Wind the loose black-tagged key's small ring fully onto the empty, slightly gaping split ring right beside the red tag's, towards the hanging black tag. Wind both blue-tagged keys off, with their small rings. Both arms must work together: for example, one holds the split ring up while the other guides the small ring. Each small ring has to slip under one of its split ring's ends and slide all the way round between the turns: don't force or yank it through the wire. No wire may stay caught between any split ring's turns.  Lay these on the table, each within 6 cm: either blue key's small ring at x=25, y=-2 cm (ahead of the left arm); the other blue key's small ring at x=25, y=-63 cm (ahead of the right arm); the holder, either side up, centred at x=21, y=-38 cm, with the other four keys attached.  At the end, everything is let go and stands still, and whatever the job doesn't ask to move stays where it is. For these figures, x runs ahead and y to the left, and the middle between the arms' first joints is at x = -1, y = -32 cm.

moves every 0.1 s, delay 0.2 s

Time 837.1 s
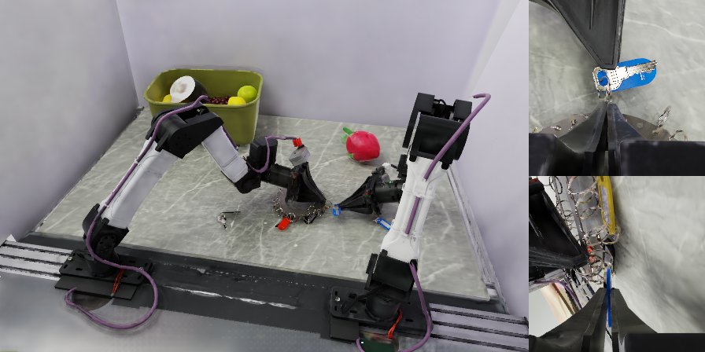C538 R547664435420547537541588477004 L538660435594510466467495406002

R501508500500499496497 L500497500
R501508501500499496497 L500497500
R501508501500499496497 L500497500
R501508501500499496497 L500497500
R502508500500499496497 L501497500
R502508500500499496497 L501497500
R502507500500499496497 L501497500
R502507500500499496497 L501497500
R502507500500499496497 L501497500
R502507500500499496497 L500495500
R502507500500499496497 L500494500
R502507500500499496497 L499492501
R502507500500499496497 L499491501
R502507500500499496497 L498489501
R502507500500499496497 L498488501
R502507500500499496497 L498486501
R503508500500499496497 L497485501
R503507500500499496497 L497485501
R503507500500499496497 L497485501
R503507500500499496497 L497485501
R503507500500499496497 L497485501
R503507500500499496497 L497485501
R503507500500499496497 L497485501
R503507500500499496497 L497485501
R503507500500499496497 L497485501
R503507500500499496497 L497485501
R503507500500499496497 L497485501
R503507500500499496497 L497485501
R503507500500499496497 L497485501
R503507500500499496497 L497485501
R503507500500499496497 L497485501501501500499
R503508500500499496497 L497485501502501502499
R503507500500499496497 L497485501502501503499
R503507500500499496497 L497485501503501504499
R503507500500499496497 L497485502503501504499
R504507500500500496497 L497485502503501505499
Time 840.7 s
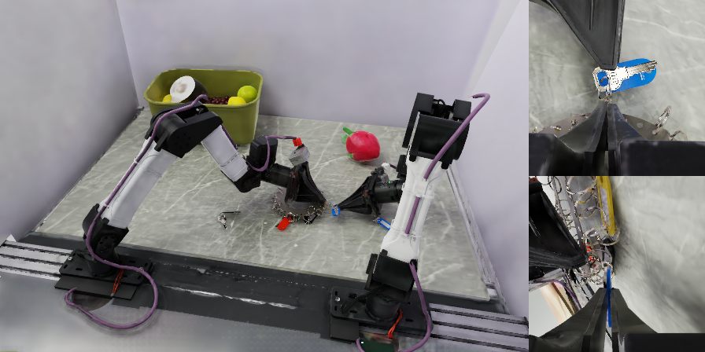C538 R547664435420547536541588477004 L538659435593511466466495406002

R505507500500500496497 L498485502503501504499
R505507500500500496497 L498485502502501503499
R505507500500500496497 L498486502
R505508500500500496497 L498486501
R505508500500500496497 L498486502
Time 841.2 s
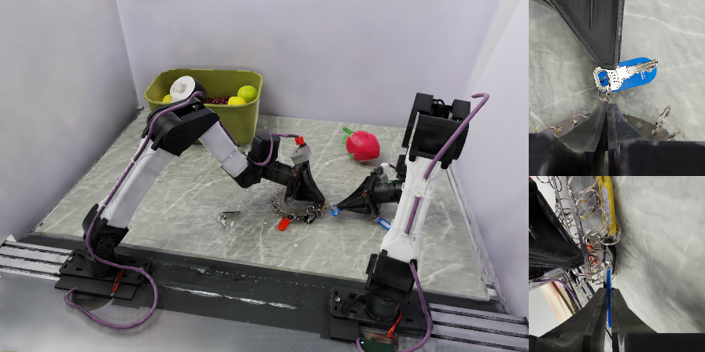C538 R546664435419547536541588477004 L537659435593515465466495406002

R505508500500500496497 L498486502
R505508500500500496497 L498486502
R505507500500500496497 L498486502
R505507500500500496497 L498486502
R505507500500500496497 L498486502
R505507500500500496497 L498486502
R505508500500500496497 L498486502
R505507500500500496497 L498486502
R504507500500500496497 L498486502
R504507499500500496497 L498486502
R503507499500500496497 L498486503
R503507499500500496497 L498486503
R502507499500500495497 L499485504
R502506499500500495497 L499485505
R502506499500500495497 L499485505
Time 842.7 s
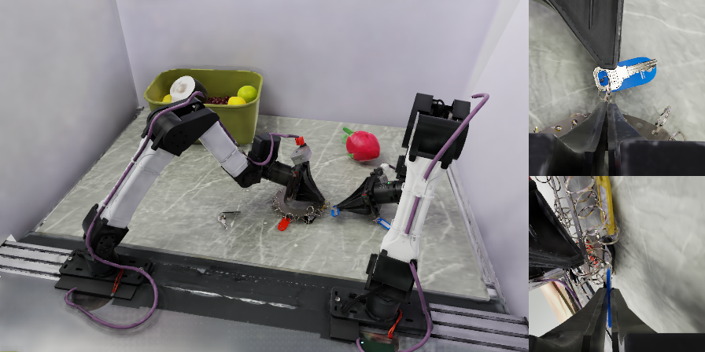C538 R546664435419547536541588477004 L537659435592515465465494406002

R503505500500500495497 L500484505
R503505500500499495497 L500483505
R503505500500499495497 L500483505
R503505500500499495497 L500483505
R503505500500499495497 L500483505
R503504500501499495497 L500483505
R503504500501499495497 L500483505
R503505500500499495497 L500483505
R503505500500499495497 L500483505
R503505500501499495497 L500483505
R503505500501499495497 L500483505
R503505500501499495497 L500483505
R503505500500499495497 L500483505
R503504500500499495497 L500483505
R504505500501499495497 L499483505
R505505499501499495497 L499483506
R506506499500499495497 L498483506
R506506498500499495497 L498483506
R507507498501499495497 L497483506
R508507498500499495497 L497483506
R508507498501499495497 L497483506
R508507498500499495497 L497483506
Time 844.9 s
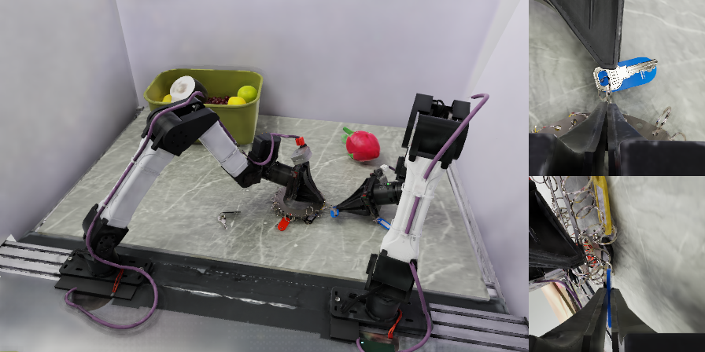C538 R546664434420547536541588476004 L537660435592516464465494407002

R508507498500499495497 L497483506
R508507499500500495497 L497483506
R508507499500500495497 L497483507
R508507499500500495497 L497484507
R508507499500500495497 L497484507
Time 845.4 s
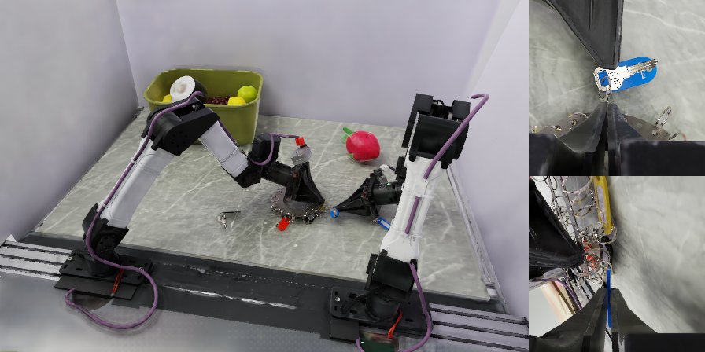C538 R546664434419547536541588477004 L537660435592516464464494407002

R508507499500500495497 L497483507
R508507499500500495497 L497484507
R508507499500500495497 L497483507503499500499
R508507499500500495497 L497483507503499500499
R508507499500500495497 L497484507
R508507499500500495497 L497483507
R508507499500500495497 L498482507
R507507499500500495497 L498480507
R507507500500500495497 L498479507
R506507500500500495497 L498477507
R506508500500500495497 L498476507
R505508500500500495497 L498474507
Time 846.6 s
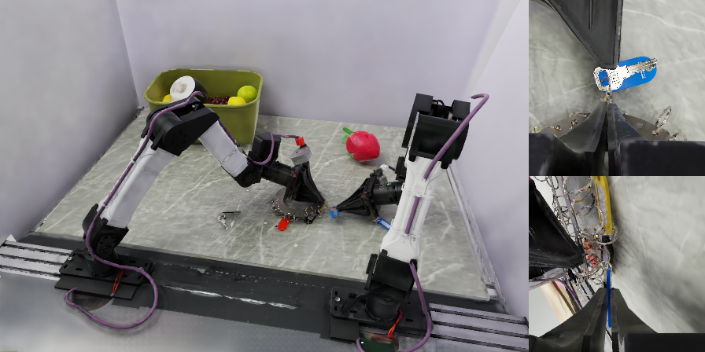C538 R546664434419547536541588477003 L537660435592516464464494407002

R505508500500500495497 L499475507
R506509500500500495497 L499475507502498499499
R506509501500500494497 L499476507503498499499
R506509501500500494497 L499476507503498498499
R506509501500500494497 L499476507503498498499
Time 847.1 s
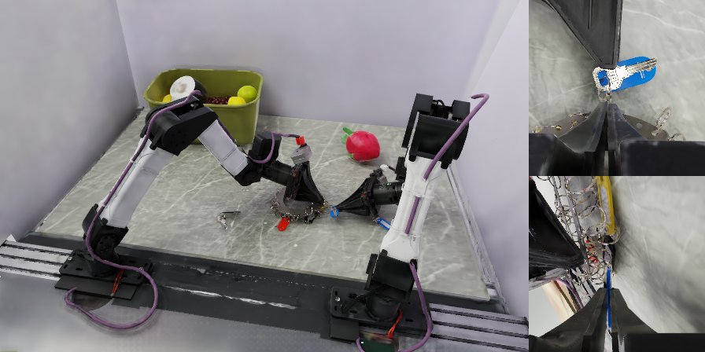C538 R546664434419546536540589477003 L537659435592517464464493407002

R506509500500500494497 L499476507503498498499
R506509501500500494497 L499476507503498498499
R506509501500500494497 L499476507503498498499
R506509500500500494497 L499476507503498498499
R506509500500500494497 L499475507503498498499
R506509500500500494497 L499476507503498498499
R506509501500500494497 L499476507503498498499
R506509500500500494497 L499476507503498498499
R500500500500500500497 L500500500500500500499
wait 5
L500498500
R500502500 L500497500
R500503500 L500496500
R500503500 L500495501
R500504500 L500494500
R500504500 L500493500
R500504500 L500493500
R500504499 L500493500
R500504499 L500494500
R500504499 L500493500
R500504499 L500494500
R500504499 L500494500
R500504499 L500494500
R500504499 L500494500
R500504499 L500494500
R500504499 L500494500
R500504499 L500494500
R500504499 L500494500
R500504499 L500494500
R500504499 L500494500
R500504499 L500494500
R500504499 L500494500
R501504500 L500494500
R500504499 L500494500
R500504499 L500494500
R501504500 L500494501
R501504500 L500494501
R500504498 L500494501
R500503497 L501494502
R499503496 L501493503
R499503495 L501493504
R499502495 L502493504
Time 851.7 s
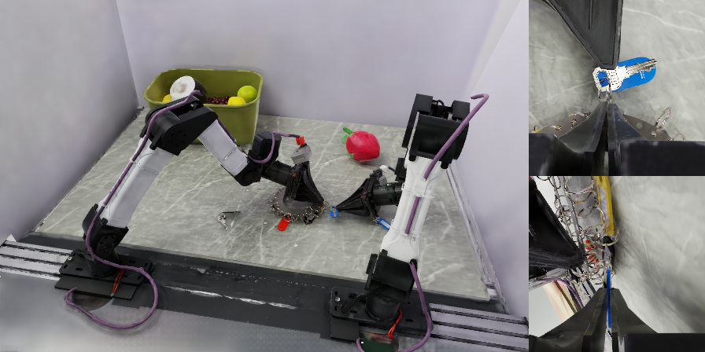C538 R546664434419545536539589477003 L537659435592517463464493407002

R499502495 L503492506
R499502496 L503491506
R499503496 L503490506
R499504497 L503488507
R499504498 L503487507502499498499
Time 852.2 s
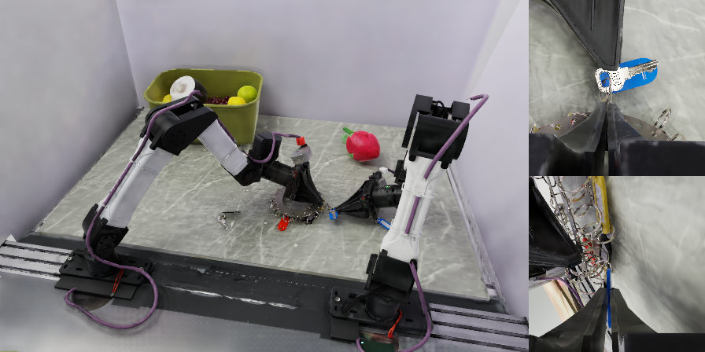C538 R545665433418545536539589477003 L536660434591517462463491407002

R499505498 L503485507502499498499
R499506498 L504484507502499498499
R499506498 L504484507502499498499
R499506498 L504484508503499497499
R499505498 L504484508503499497499
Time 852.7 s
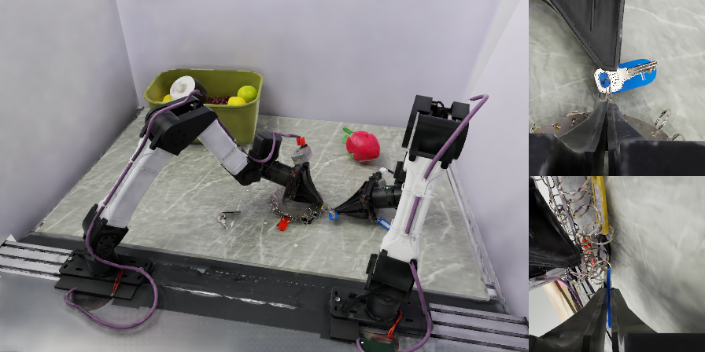C538 R545665433418544537539590478003 L536660434591518462463490407002

R499505498 L504484507503499497499
R499505497 L504484507503499497499
R499506497 L504485507503499497499
R499506497 L504486506503499496499
R500507497498499497497 L504487506504499496499
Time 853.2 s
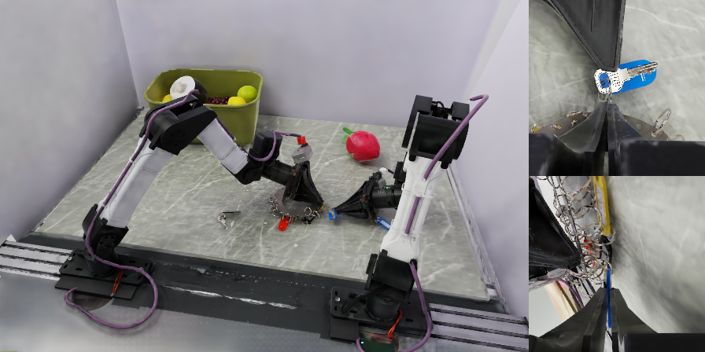C538 R545665433418544537538590478003 L536659434591519462464489407002

R500507496498499497497 L503488505503499496499
R500507496498499497497 L503489504503499496499
R500508496498499497497 L503490504503499496499
R500508496498499496497 L503491504503499497499
R500509496498499496497 L503492503503499497499
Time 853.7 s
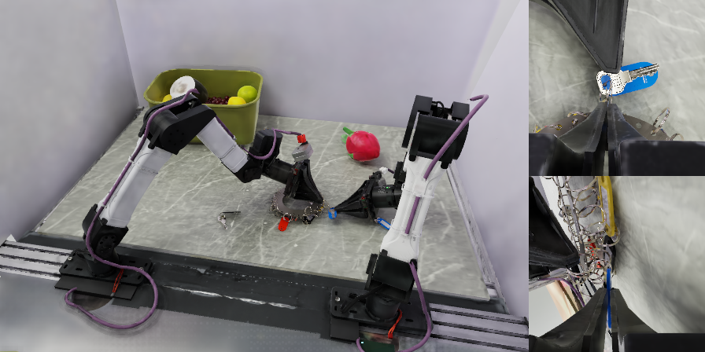C538 R544665433418542538537590478003 L536659435591519463464489407002

R500509496497499496497 L503492503503500497499
R501509495497499496497 L503493503503500497499
R501510495497499495497 L503494503502500497499
R501510495497499495497 L503494502502500498499
R501510495497499495497 L502495502
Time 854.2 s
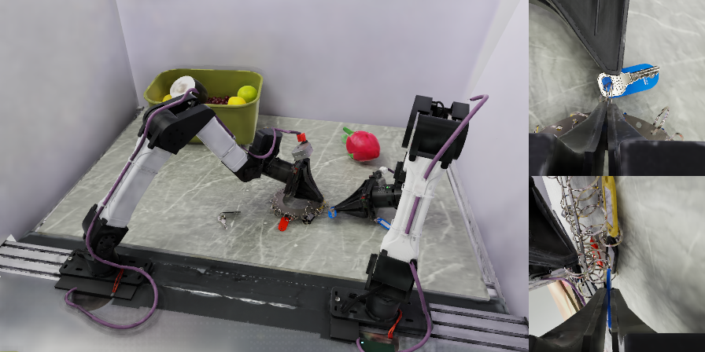C538 R544664434417542538536591479003 L536658435591518463464490407002

R501510495497499495497 L502496502
R501510495496499495497 L501497501
R501511494496499495497 L501497501
R501511494496499495497 L501498501
R501511494496499495497 L501498501
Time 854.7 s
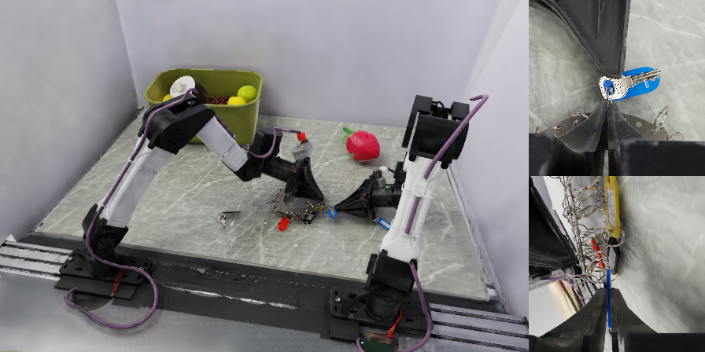C538 R544664434417541539536591480003 L537657435591518463464491407002

R501511494496499495497
R501511494496499495497
R501511494496499495497
R501511493495499495497
R501511493495499495497
R501511493495499495497
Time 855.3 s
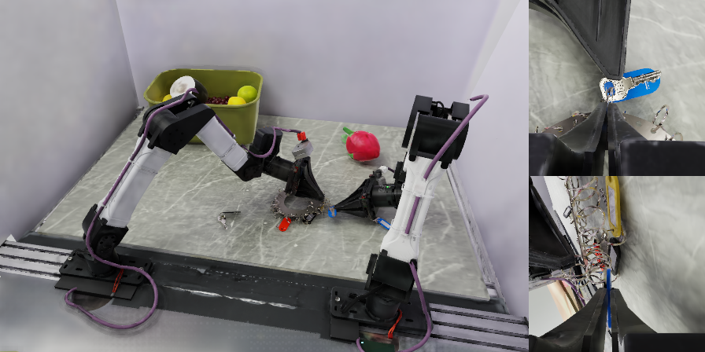C538 R544664434417541539536591480003 L537657436591517463464492407002

R501511493495499495497
R501511493495499495497
R501512493495499495497
R501511493495499495497
R501511493495499495497
R501512493495499495497
R501512493495499495497
R501512493495499495497
R501512493495499495497
R501512493495499495497
R501512493495499494497
R501512493495499494498 L499499499
R502512493495499494497 L498498500
R502512493495499494498 L498498500
R502512493495499494497 L497497500
R503512494495499494497 L497496500
R503512494495499494497 L496495501
R503512494495499494498 L496496500
R503513493494499494497 L496497500
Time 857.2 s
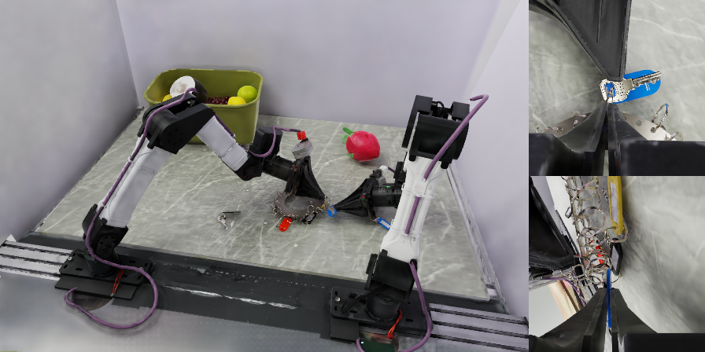C538 R544663434417540539535592481003 L537656436591517463464493407002

R503514493494499493497 L496498499
R504515492494499493498 L496498499
R504515492494499493498 L496498499
R504515492494499493497 L497499499
R504516492494499493498 L497500499
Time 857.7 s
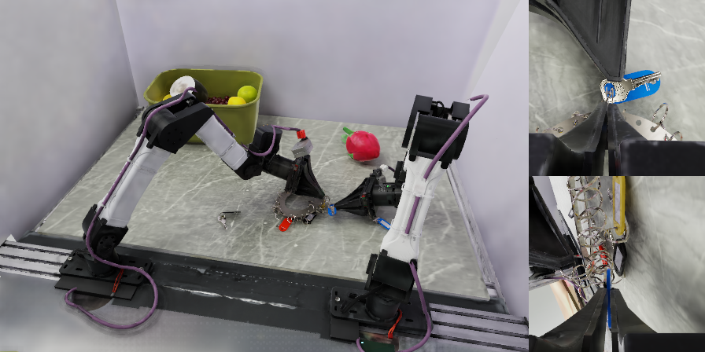C538 R544663435417539539534592481003 L537655436591517463464493407002

R504517492494499492497 L497501499
R504517492494499492497 L497501499
R504518492494499492498 L497501499
R505518492494499491497 L498502499
R505519492494499491497 L498503499
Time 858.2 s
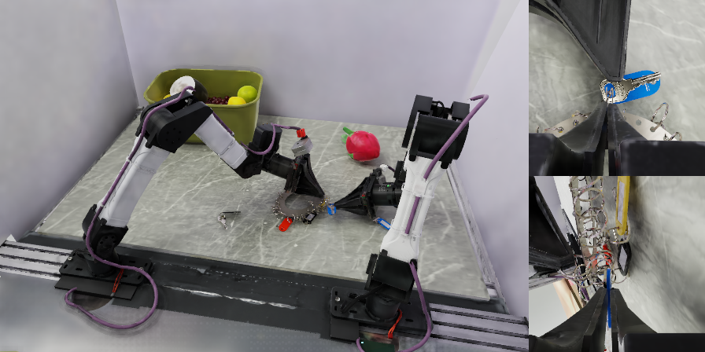C538 R544662435416537539533593482003 L537655436591517463464493407002

R505519492493499491497 L498503499
R500500500500500500497 L500500500
hold
hold
R501504498498500498497 L501504498
R501507497497500496498 L501506497
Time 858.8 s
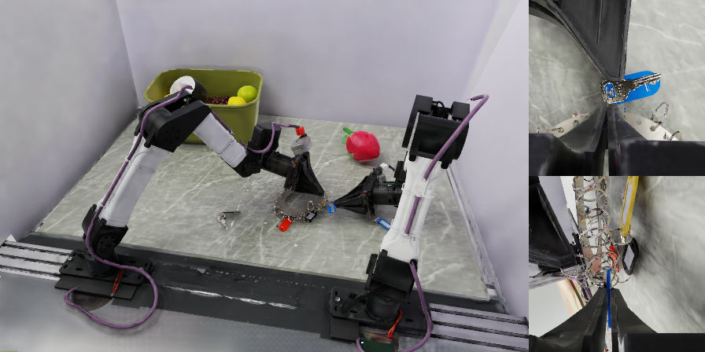C538 R544660435415534540530594484003 L537653437592517464464494407002

R501507497497500496498 L501507497
R501507497497500496497 L501507497
R501507496497500496498 L501506498
R501507496497500496498 L501506498
R500508497497500496498 L501506498
R499508497497499496498 L502506498
R498509498497499496498 L502506497
R497509498497499496498 L503506497
R497509499497499496498 L503506497
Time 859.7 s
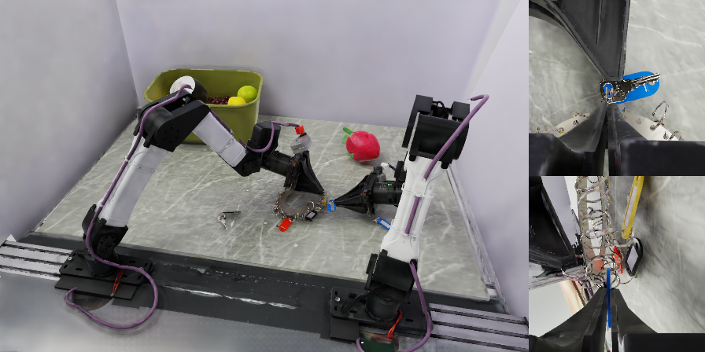C538 R544660436415533541529594484003 L536653437592516464464494407002

R496510499497499496498 L503506497
R494510499497499496498 L504506497
R494511498497499496498 L504506496
R494511497497499496498 L504506496
R494510497497498496498 L503506496
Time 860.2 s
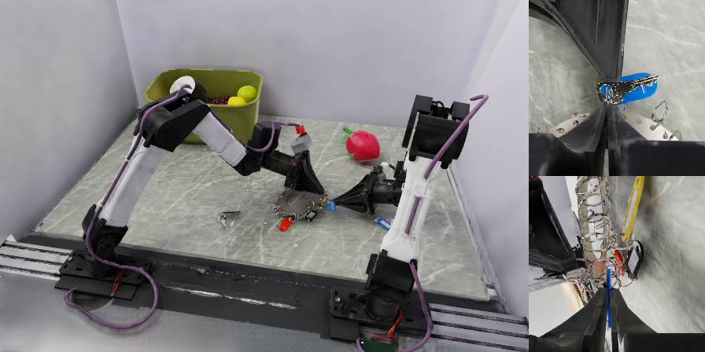C538 R544660437415533541529594483003 L537653437592517464465494407002

R494510497497498496498 L503505496
R495509497497498495498 L503505496
R495509496497498496498 L503505495
R495509496497498496498 L503505495
R494509496498498496498 L503505496
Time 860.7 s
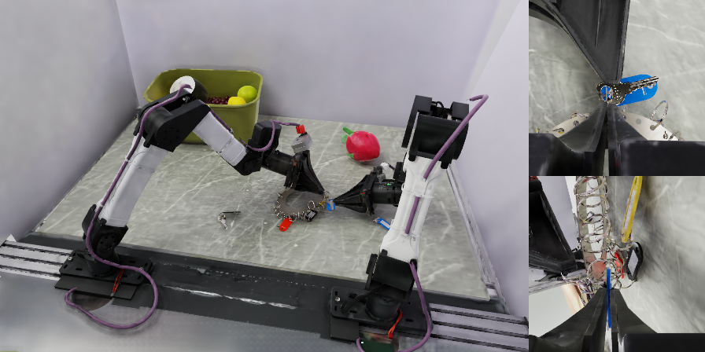C538 R544660437415533542528594483003 L537653438592517464465493407002

R495510496497498496498 L502505497
R495509496497498496498 L501505498
R496507496497498497498 L501503498
R497505496498499498498 L501501498
R498503497 L501499498
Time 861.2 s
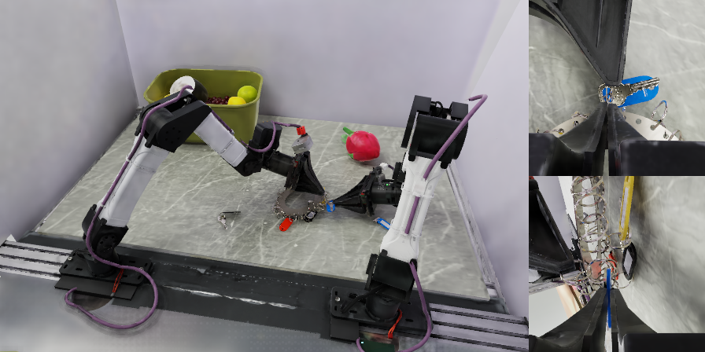C538 R543662437416536541531593483003 L537654438592517464465493407002

R499501497 L501498498
R500501498 L501498499
L500498500
L500498500
L500498500
L500498500
L500498500
L500498500
R499501499499500499497 L501499500
R499501500498500498497
R498502500497500497497 L501500500
R498503500496500495497 L501501500
R498503501496501494497 L502501500
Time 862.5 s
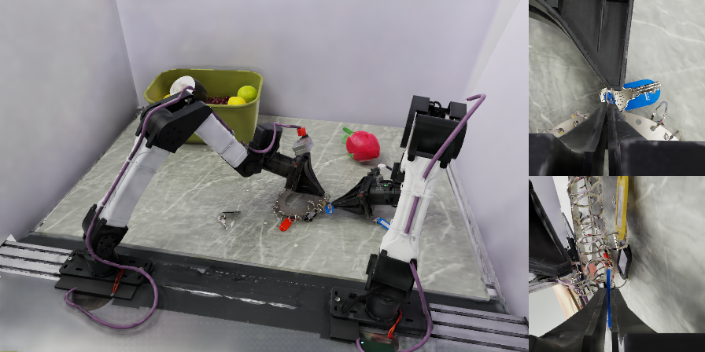C538 R543663436416537540533593482003 L537655437592518464465492407002

R498503501496501494497 L502501500
R499503501497501494497 L502501500
R500504501497501495497 L502501500
R500505501497500495497 L503502500
R500505501497500494497 L503502500
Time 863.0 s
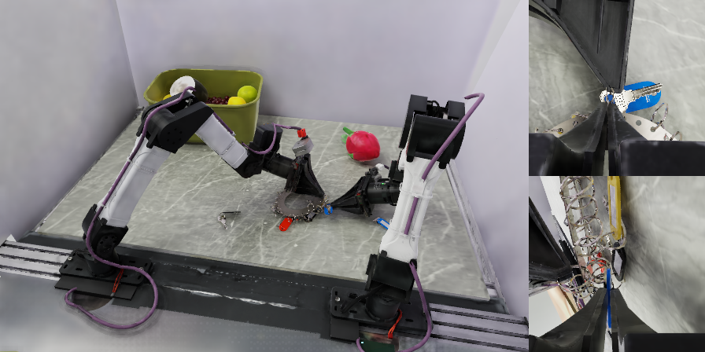C538 R542664436419543539537590478003 L537656437592518464465492407002

R500506502497500494497 L503503499
R500505502497500494497 L503502500
R501503502498501495497 L503500500
R501502502499501496497 L503498500
R501500503499501497497 L503497500502499498499
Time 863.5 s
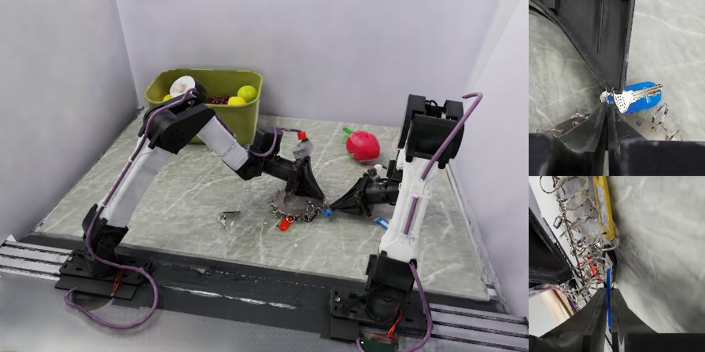C538 R542666436420548537541588476003 L537658437591518464465491407002

R501500502 L503497500
R501501502 L502498500
R501501502 L502498500
R501501502 L502498500
R501501502 L501498500
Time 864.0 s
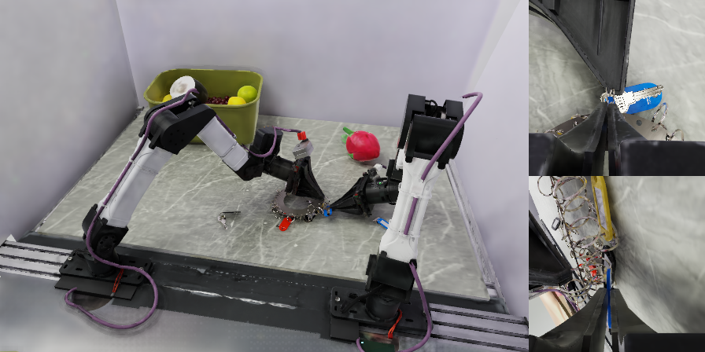C538 R542666436421549538542587475003 L537658437592518464465492407002

R501501502
R501501502
R501502502
R501502502
R501502502
R501502501
R500502501
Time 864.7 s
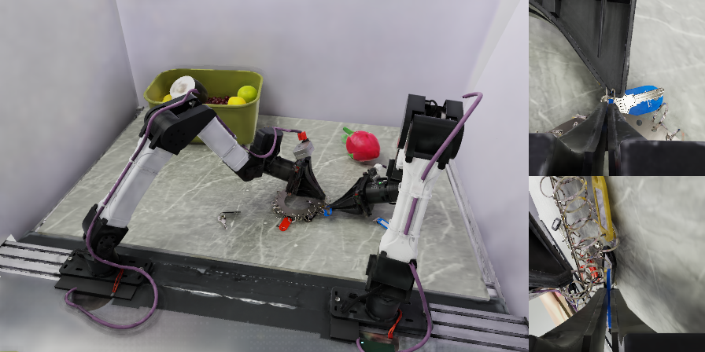C538 R542666436421549538542587475003 L538657437592517465465493406002

R500502501
R501502501
R501502501
R500502501
R500502501
R501502501
R501502501
R501502501
R500502501
R500502501
R501502501
R501502501
R501501501
R501501501
R501502501
R501502501
R501501501
R501501501
R501502502 L500501500
R501502503
R501503503 L500502500
R502503504 L500504500
R502503504 L500503500500501500514
R502503504 L500503500500501500506
R501502504 L499504500
R496492504502499505497 L497518500495499507500
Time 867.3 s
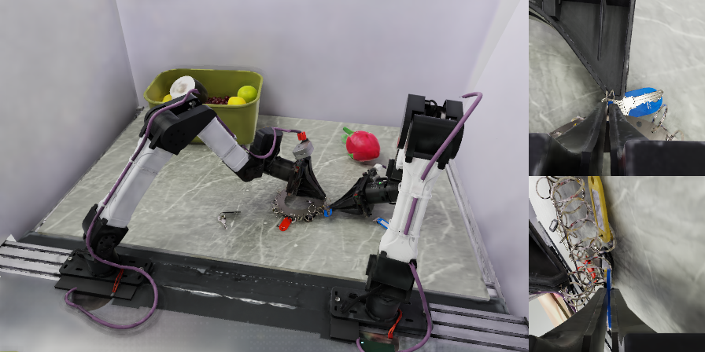C538 R543667436423552537545585474003 L538655437592515464464497407007

R496492504502499505497 L495534500492497512500
R496492504502499504497 L493540500490497514500
R496493503502499504497 L493540500490497514500
R497493502502499504497 L494539500491497514500
R497493501501499504497 L494537499491497513500
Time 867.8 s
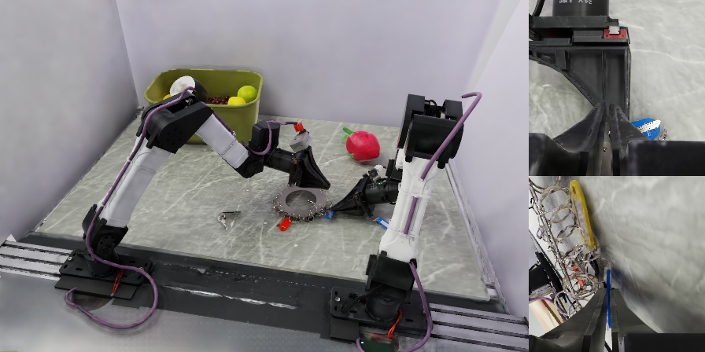C538 R544669437425554537547584473003 L540648437592509463462506408005

R497494501501499504497 L494531499492498511500
R497494500501499504497 L495520499495498508500
R497494499501499504497 L497510499497499505500
R497494499501499503497 L498504498498500502506
R497494499501499503497 L498501499499500501506
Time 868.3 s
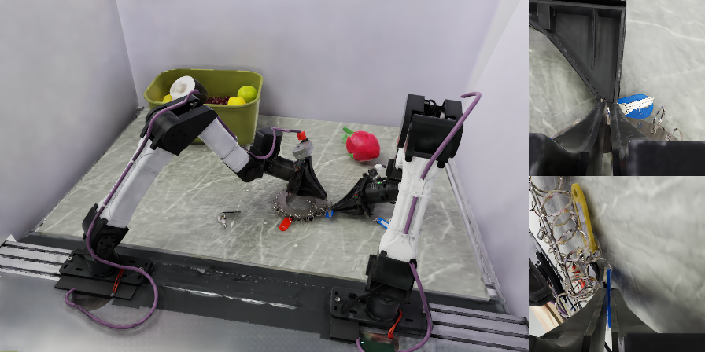C538 R544669438424554537547584474003 L538657437592516464464496407005

R497495499 L499499499500500500505
R498495499 L499498499
R499497499 L500498499
R499498500 L499498499
L499498499
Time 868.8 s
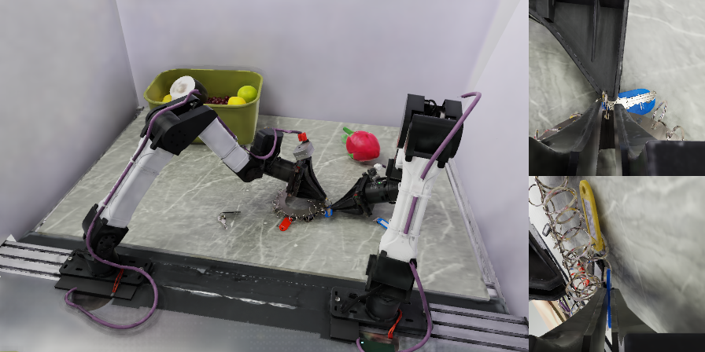C538 R543668438423551537545586475003 L538658437592517464465493407010

L499498499
L500498500
L500497500
L500496500
L500497500
